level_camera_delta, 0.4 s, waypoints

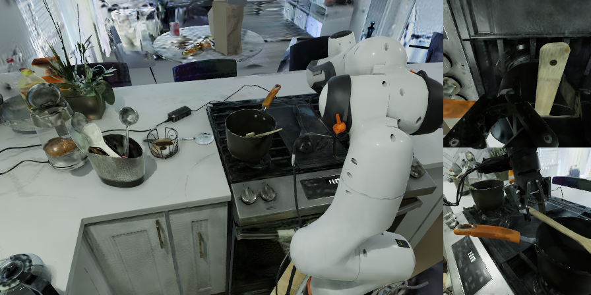R 493 612 949, 33 94 4, -16 1 99, 50. Camera 758, 0 63 78, 100 0 0

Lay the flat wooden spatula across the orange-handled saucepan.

R492444501501500499501
